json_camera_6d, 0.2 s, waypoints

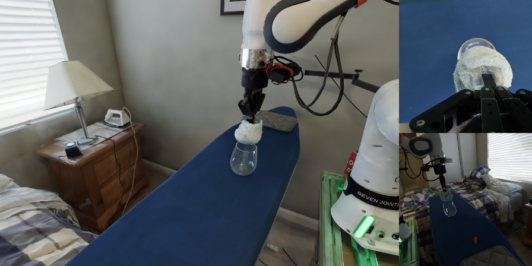R 159 -34 660, 1 89 46, -63 36 -68, 0. Camera 439, -2 -90 -44
{"arm": {"position": [0.159, -0.034, 0.660], "rotation": [0.772, 0.282, -0.569, -0.635, 0.361, -0.683], "gripper": 0.000}}

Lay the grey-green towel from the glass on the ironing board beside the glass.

{"arm": {"position": [0.158, -0.040, 0.648], "rotation": [0.776, 0.261, -0.574, -0.630, 0.348, -0.694], "gripper": 0.000}}
